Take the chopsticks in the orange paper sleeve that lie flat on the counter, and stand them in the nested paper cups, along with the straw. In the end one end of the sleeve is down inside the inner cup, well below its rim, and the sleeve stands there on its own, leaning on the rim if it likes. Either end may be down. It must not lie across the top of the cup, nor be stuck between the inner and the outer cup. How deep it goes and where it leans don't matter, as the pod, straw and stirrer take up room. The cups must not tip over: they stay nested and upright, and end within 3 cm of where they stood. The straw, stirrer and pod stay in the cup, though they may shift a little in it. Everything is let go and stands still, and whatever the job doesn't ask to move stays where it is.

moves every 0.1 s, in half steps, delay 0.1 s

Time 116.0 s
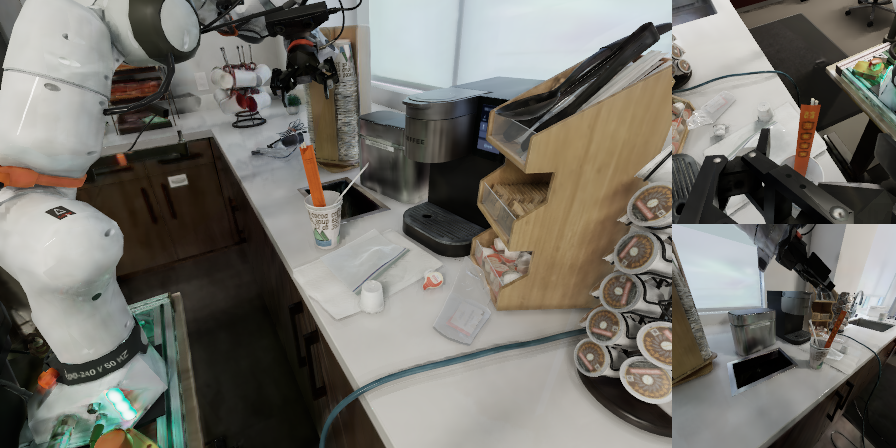C530 R480536442505556417401512502088e422496402

hold
hold
hold
hold
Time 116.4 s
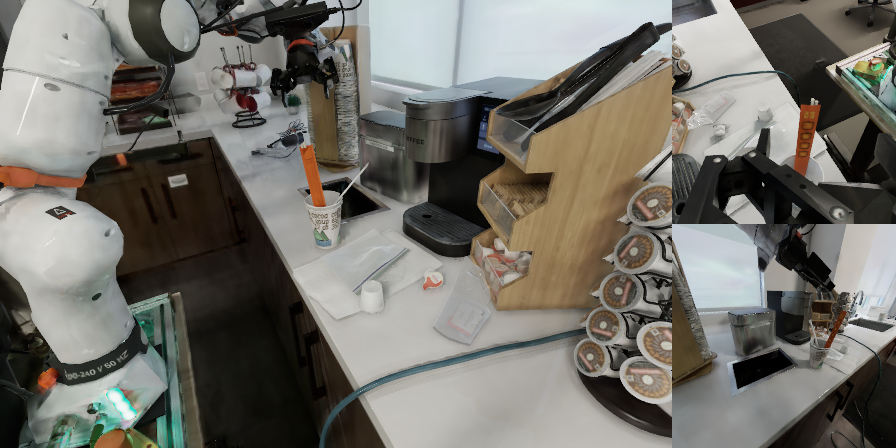C530 R480536442505556417401512502088e422496402

hold
hold
hold
hold
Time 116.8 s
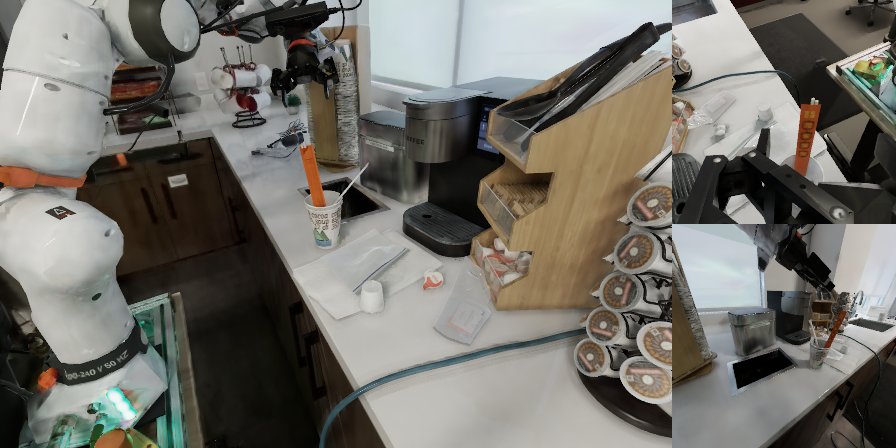C530 R480537442505556417401512502088e422496402

done
